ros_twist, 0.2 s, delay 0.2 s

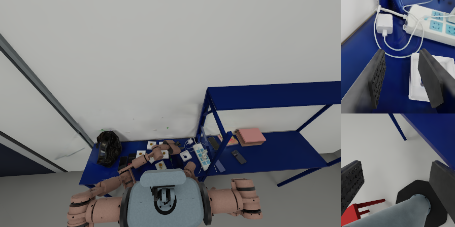R 181 84 131, 5 66 -75, 79 -49 -38, 69. L 504 -151 107, 33 -70 -63, -86 -49 10, 36. Camera -101 -22 1219, 68 -4 -73, -6 -100 -1

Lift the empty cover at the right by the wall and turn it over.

right_twist: {linear: {x: 0.000, y: 0.000, z: 0.000}, angular: {x: 0.00, y: 0.00, z: 0.00}}
right_gripper: {position: 0.070}
left_twist: {linear: {x: -0.018, y: -0.020, z: -0.014}, angular: {x: 0.04, y: -0.11, z: -0.10}}
left_gripper: {position: 0.036}
